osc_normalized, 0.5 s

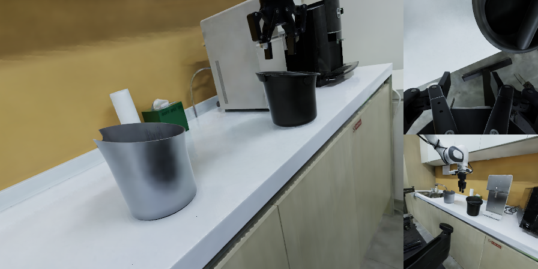R 500 -93 214, 7 3 -100, -41 -91 -6, 56. Camera 180 446 257, 75 -59 -30, -66 -71 -25

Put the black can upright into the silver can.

[0.121, -0.431, -0.041, -0.018, 0.038, -0.212, -0.33]
